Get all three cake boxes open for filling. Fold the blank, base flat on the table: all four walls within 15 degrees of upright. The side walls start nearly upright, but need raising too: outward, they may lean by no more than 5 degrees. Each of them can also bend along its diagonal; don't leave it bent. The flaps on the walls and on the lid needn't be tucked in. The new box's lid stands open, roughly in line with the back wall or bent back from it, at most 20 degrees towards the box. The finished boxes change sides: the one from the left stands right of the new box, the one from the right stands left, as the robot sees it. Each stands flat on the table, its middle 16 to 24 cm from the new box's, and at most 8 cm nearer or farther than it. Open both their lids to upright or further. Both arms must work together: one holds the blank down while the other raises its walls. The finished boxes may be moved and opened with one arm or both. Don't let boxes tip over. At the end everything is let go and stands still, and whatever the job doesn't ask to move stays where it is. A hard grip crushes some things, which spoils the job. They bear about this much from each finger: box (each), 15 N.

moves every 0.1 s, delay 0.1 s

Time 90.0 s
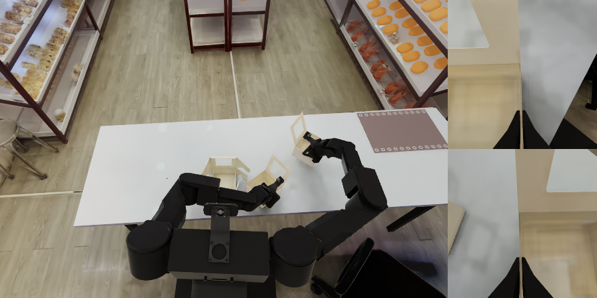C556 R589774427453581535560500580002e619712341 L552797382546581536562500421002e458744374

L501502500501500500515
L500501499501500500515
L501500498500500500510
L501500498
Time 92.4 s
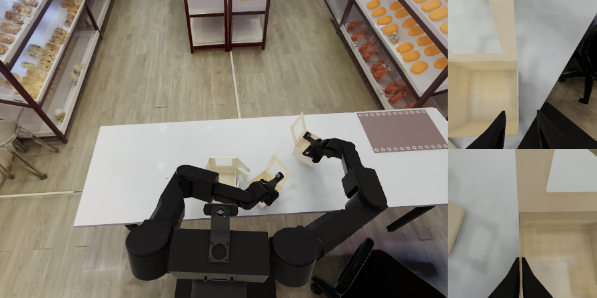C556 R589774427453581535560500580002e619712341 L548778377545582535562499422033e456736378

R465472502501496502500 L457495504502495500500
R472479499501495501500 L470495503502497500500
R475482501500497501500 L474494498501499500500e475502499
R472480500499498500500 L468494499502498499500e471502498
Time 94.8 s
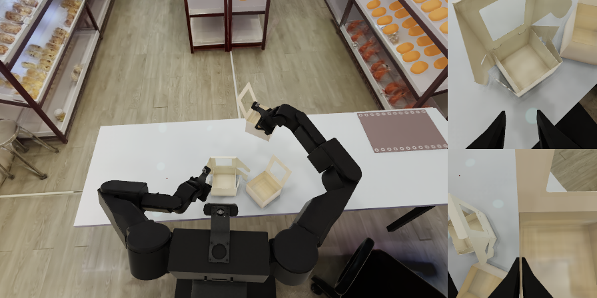C556 R528734436448581528547499588002e600704362 L475770382535577554582502443033e386732359

R462499501499497500500 L460494500501495500500
R470499500500496500500 L469497498500496500500
R474498501 L472495499501496499500e475494469
R475500501500500499500 L469496498501497499500e473492464
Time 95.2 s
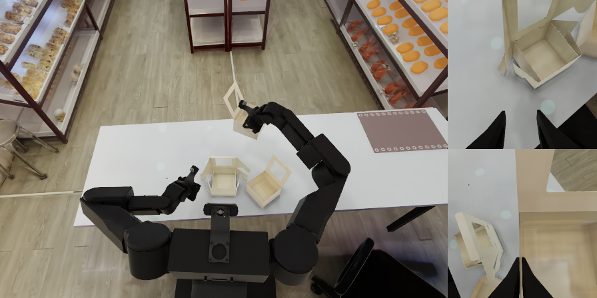C556 R515733436447580526544500590002e593704368 L463769383533576556585502447033e375728349

R465499499500498499500 L457497499501494500500
R469499497500497500500 L467495501501495501500
R472499495 L472494500501496500500
R475501494500500499500 L470495499501497499500
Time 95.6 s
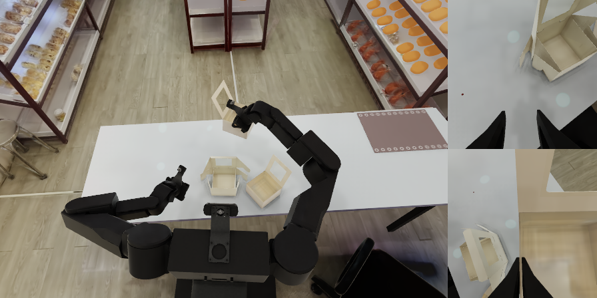C556 R503732436446580525542500591002e585704372 L451769383531575558588501452033e365723336

R467500489500498499500 L457496500501494501500
R468499487500496499500 L466496502501495501500
R470499484500496499500 L470496502501496501500
R474500484 L465498502501495500500e488478469
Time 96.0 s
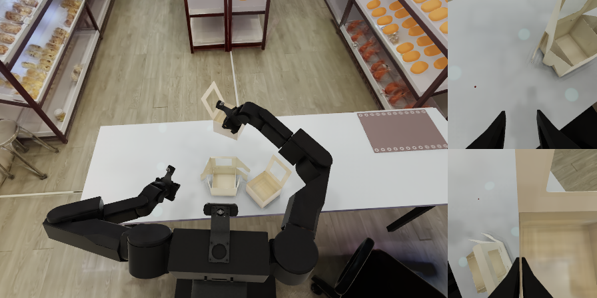C556 R493732435446580524542501591002e580704375 L441767382530574560589501455033e359716327

R468500479 L453498503501492502500e487471464
R472500480501496500500 L462500503501493502500
R473501478501496500500 L466497505502495502500
R476503479 L464499502500495501500
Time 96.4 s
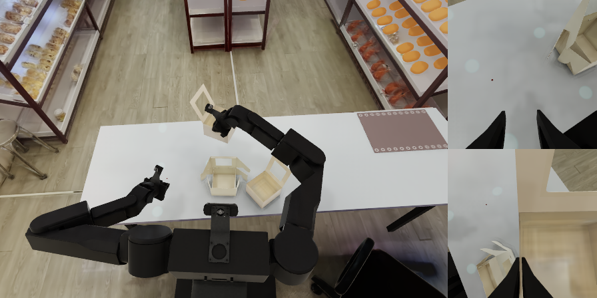C556 R481731429446581524541500591002e574704378 L429766383528573563591500459033e354706315

R469504473 L452498503501493502500
R473504476500496499500 L461498504501494502500
R475505476499496499500 L462499503500494503500
R476505479 L464498503501495500500
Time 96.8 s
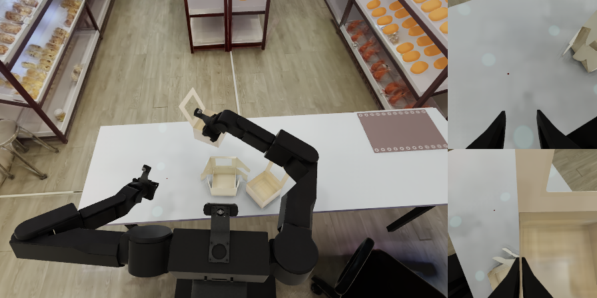C556 R471730423446580525541500591002e568704379 L417766383525572564593500464033e353696308

R469505473 L452497503501493502500
R474505476500497500500 L459498503500494503500
R475505476500497500500 L463499502500494502500
R477506479 L463499501501495500500
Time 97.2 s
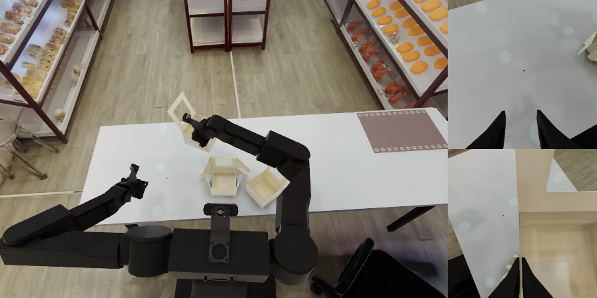C556 R461730416445580524540499592002e561704381 L405765384522572566595500468033e353689303

R469507472499497499500 L452498501501493502500
R474506474499496499500 L459499501500493503500
R476507477 L462501499499494502500
R477507480e480497501 L463501498499495500500
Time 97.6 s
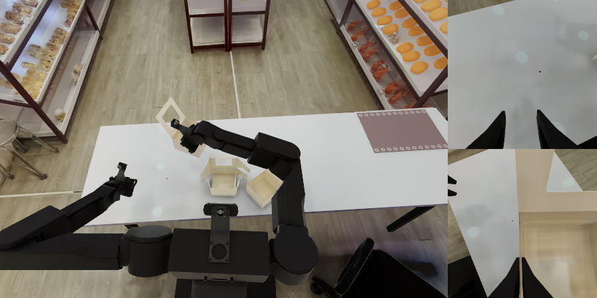C556 R450730409445580524540499592002e552705382 L393763386520570569596500473033e353683299

R470508473e473497501 L450499499500493502500
R476506475499497499500 L459499499500494502500
R478507479500497500500 L476501498499496502500
R480515483 L491502498
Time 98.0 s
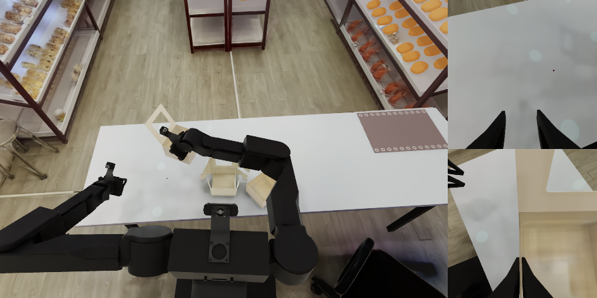C556 R440732402446581523539500592002e543704383 L381763386516569570597500478033e354680297

R475521478 L495501498
R482517482 L495501498
R489526487498498499500 L495501498
R493534494 L495501498
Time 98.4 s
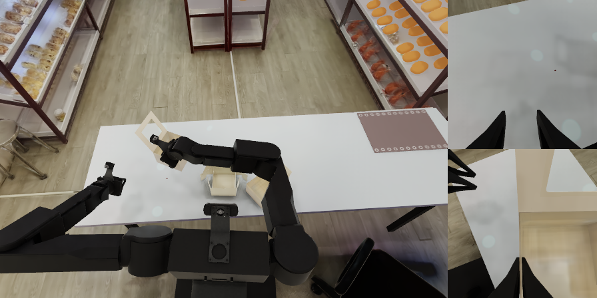C556 R432736395445580524537498593002e535706382 L381763386516569570598500478033e354680296

R494539493 L495501498
R495541492 L496500498
R497540495 L497500499
R501541498
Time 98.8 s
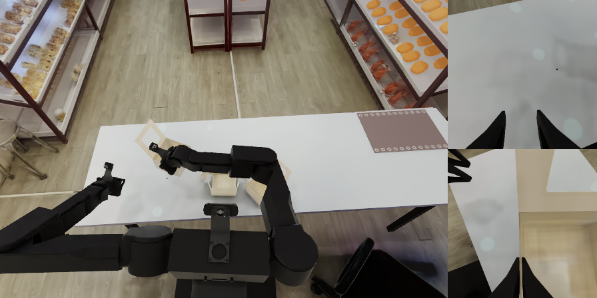C556 R429748394445580524537498593002e533713382 L380763386515570570598500479033e354680296

R502542499
R503542500
R504541500
R505543500
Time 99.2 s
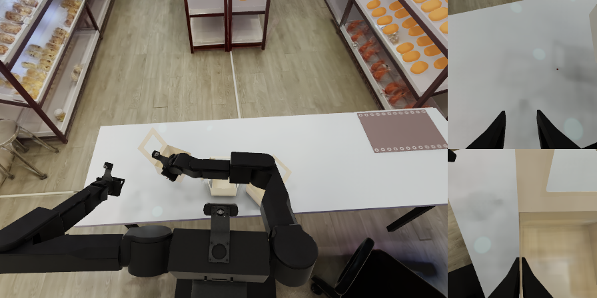C556 R428761394445580523537498593002e532720380 L380763386515570570598500479033e354679296

R505543502
R506542501498502499500
R506543501498502499500
R506543500
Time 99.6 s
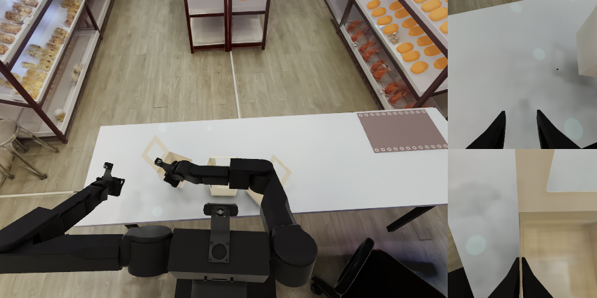C556 R428774393444580523537499593002e532727378 L380763386515570570598500479033e354679296

R507543501498501498500
R507529500498501498500
R506523502498502498500e502517493
R504522501e502518493
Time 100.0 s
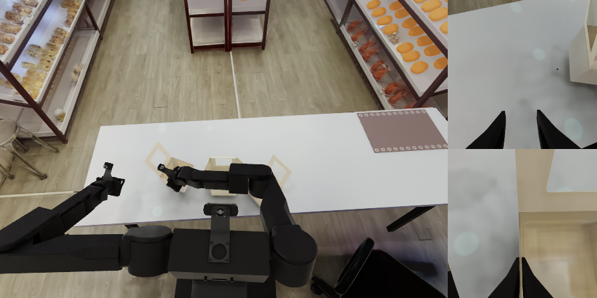C556 R429785393445580523537499593002e531732376 L380763386515570570598500479033e354679296

R504524498497502499500
R503520498
R502516498
R502517496
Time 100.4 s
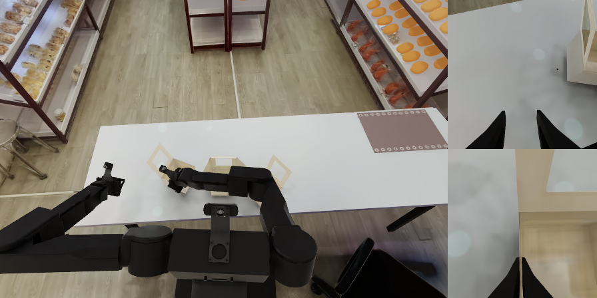C556 R429790395445580524538498593002e531736375 L380763386515570570598500479033e354679296

R501514495
R500513495
R500513495
R500514494
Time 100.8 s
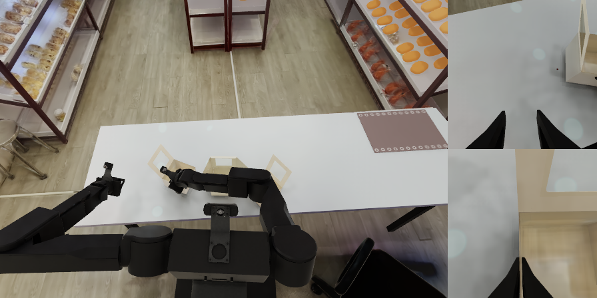C556 R430793395446581524538498592002e531737374 L380763386515570570598500479033e354679296

R501513494
R501511495
R500509494
R500508495
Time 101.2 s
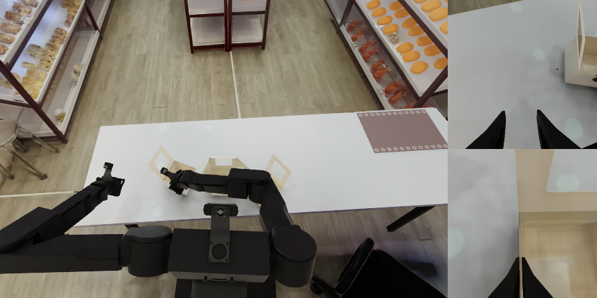C556 R430795395446581524538498592002e530738374 L380763386515570570598500479033e354679296

R500507494
R500507494
R500507494
R500507494
R500505496
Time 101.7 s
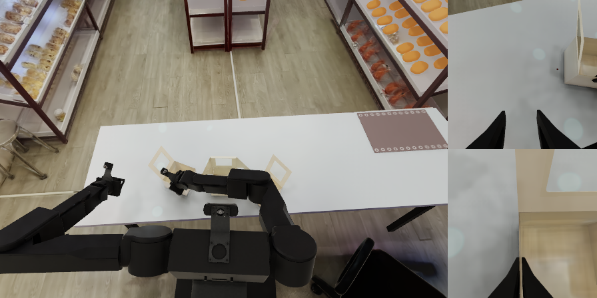C556 R430796394446581523538499592002e530739373 L380763386515570570598500479033e354679296

R500502498
hold
hold
R500501500499500500515
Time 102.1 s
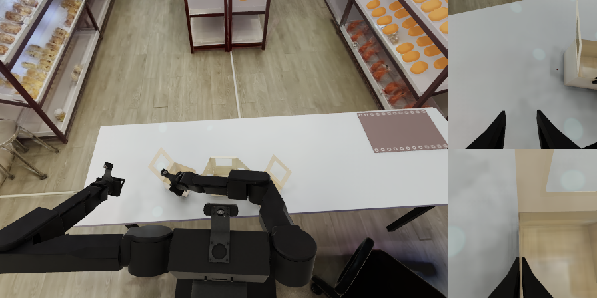C556 R430797394446581523538499592002e530739373 L380763386515570570598500479033e354679296

R500501500500500500515
R501500500500500500510
hold
hold
